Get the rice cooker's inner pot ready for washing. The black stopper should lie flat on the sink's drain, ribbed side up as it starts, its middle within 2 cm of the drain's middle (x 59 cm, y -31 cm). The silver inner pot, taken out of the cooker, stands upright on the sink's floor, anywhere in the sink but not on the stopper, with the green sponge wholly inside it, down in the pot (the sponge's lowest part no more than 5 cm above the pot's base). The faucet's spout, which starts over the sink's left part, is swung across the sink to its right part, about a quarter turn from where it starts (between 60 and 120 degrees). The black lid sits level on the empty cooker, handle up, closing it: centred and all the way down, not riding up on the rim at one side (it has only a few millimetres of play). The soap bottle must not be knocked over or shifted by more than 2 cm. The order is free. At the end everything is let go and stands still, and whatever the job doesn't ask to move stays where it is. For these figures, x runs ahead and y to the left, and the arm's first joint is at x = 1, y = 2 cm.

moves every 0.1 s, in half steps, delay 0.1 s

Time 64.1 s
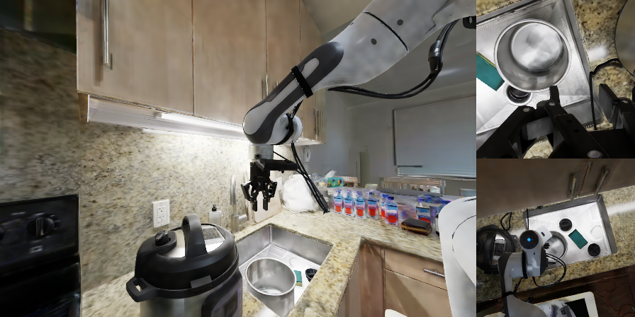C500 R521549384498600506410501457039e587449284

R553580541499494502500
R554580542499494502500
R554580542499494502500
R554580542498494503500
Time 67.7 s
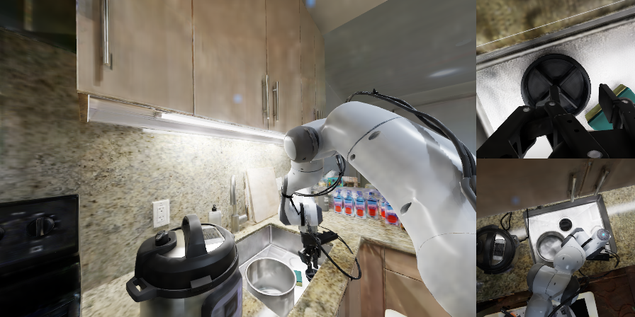C500 R589635430506599490412501452039e562488356

R514512523502498504500
R513512522
R514512520
R510510518
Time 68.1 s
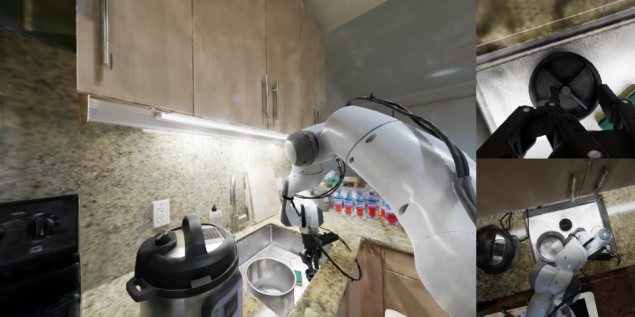C500 R591637432506599490412501452039e563491357

R508506514
R504502512
R503498511
R501496510
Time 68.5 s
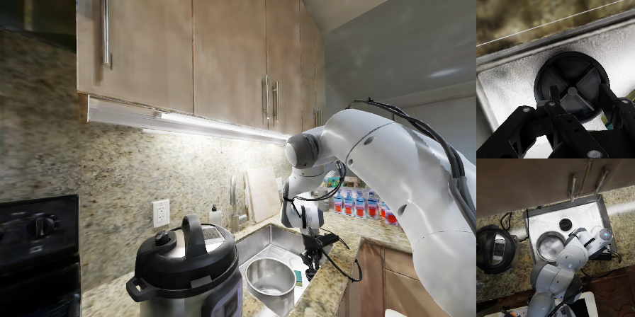C500 R592639433506599490412501452039e564492358

R500496507
R502496504
hold
hold
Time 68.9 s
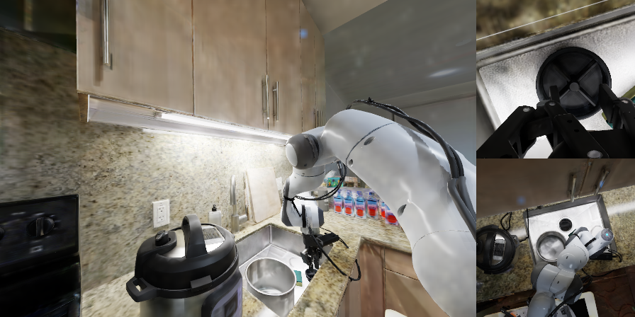C500 R592639434505600491413500451039e564492358

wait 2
R499508497
R499516497
R499524497
R501528498
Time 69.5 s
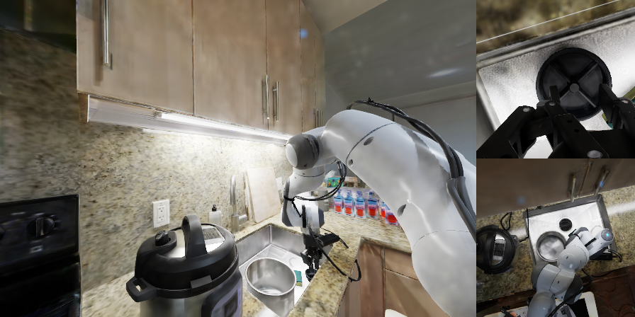C500 R592639434504599491413499451039e564493359

R502524501
R504522505
R505520508
R504520509
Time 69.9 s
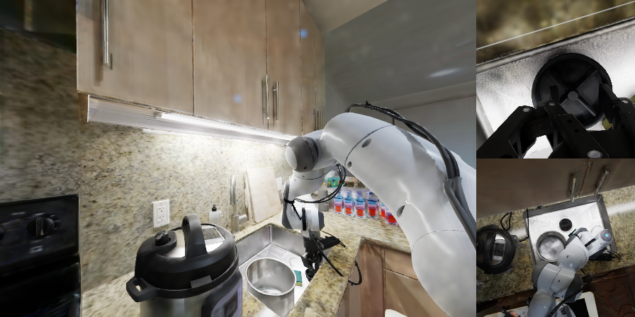C500 R592642432504599489413498451039e564495360

R504522509
R504524509
R504522509
R506518510
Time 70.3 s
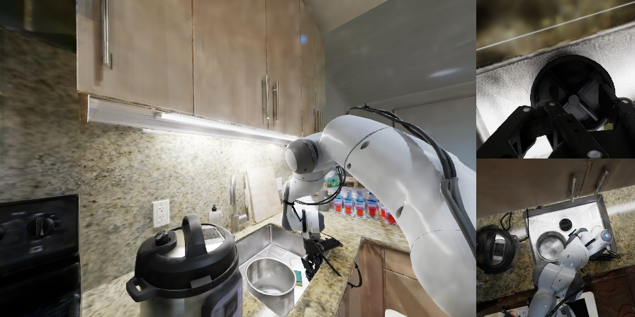C500 R592645432504599489413498451039e565496360

R506512510
R503508511
R503506511
R503506511
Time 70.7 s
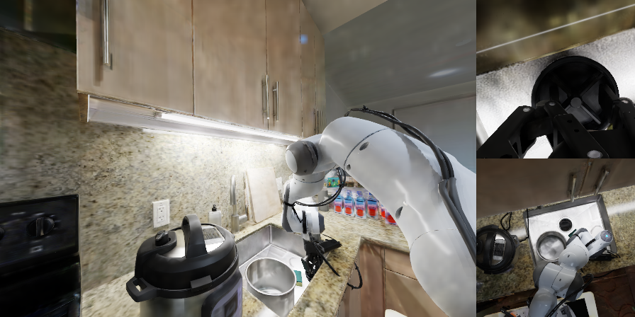C500 R592646432504599489413498451039e565497361

R502504508
R502504504
hold
hold
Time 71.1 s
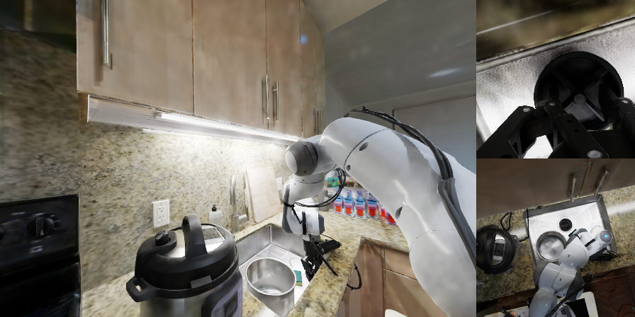C500 R592647434504599491413500451039e565498361

hold
hold
hold
R499498497498500499460
R499498497498500499460
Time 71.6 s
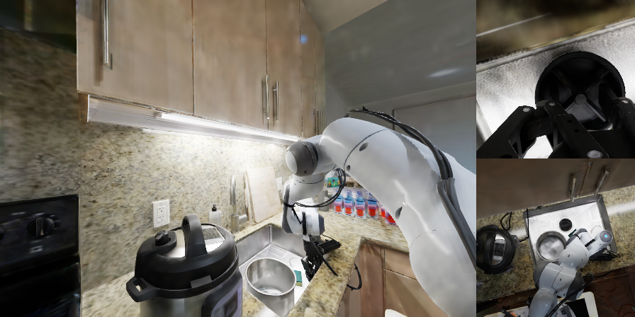C500 R592647434505600491413500451038e565498361

R501498498498500499463
R502500497498500499471
R502500497498500499473
R502500497498500499473
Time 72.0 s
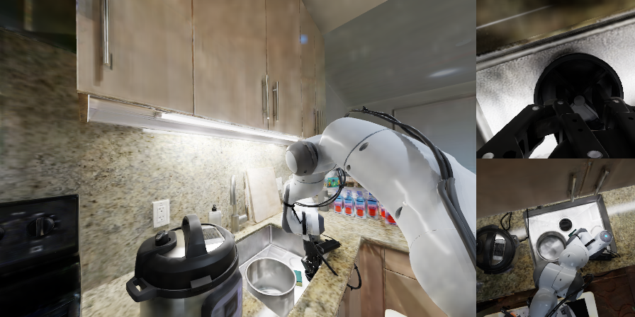C500 R592646434504600491413500451027e565497361

R502500497498500499473
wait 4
R502478497
R502456497
R489426498
R476400502498498499490
R446404505500492500490
R424422503500486500490
